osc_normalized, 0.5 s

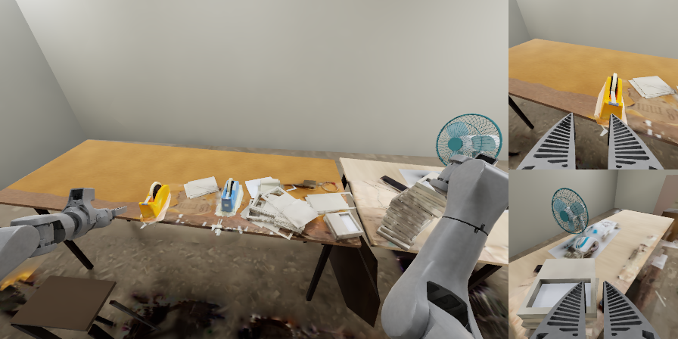R 555 -643 310, 44 -70 -56, -85 -53 0, 31. L 605 556 165, 78 14 -61, 17 -99 0, 59. Base. Camera 63 27 758, 81 0 -59, 1 -100 1

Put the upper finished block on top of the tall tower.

[-0.107, 0.413, 0.284, -0.057, -0.086, 0.166, 0.47, 0.000, 0.000, 0.000, 0.000, 0.000, 0.000, -0.01, 0.000, 0.000, 0.000]
